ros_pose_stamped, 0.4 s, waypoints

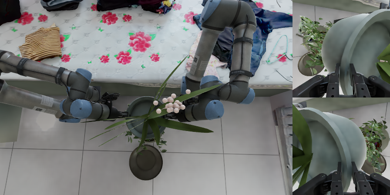R -173 -110 251, 1 53 -85, 1 -85 -53, 20. L -172 109 250, 1 -53 -85, 0 -85 53, 20. Camera -276 8 1126, 24 -1 -97, 0 -100 1
right_pose: {position: {x: -0.1726, y: -0.1100, z: 0.2514}, orientation: {x: -0.961, y: -0.004, z: -0.005, w: 0.276}}
right_gripper: {position: 0.0199}
left_pose: {position: {x: -0.1715, y: 0.1093, z: 0.2505}, orientation: {x: 0.962, y: 0.001, z: 0.004, w: 0.275}}
left_gripper: {position: 0.0202}

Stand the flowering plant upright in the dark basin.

right_pose: {position: {x: -0.3220, y: -0.1071, z: 0.1910}, orientation: {x: -0.959, y: -0.002, z: -0.001, w: 0.283}}
right_gripper: {position: 0.0000}
left_pose: {position: {x: -0.3205, y: 0.1037, z: 0.1925}, orientation: {x: 0.958, y: 0.002, z: 0.002, w: 0.286}}
left_gripper: {position: 0.0003}
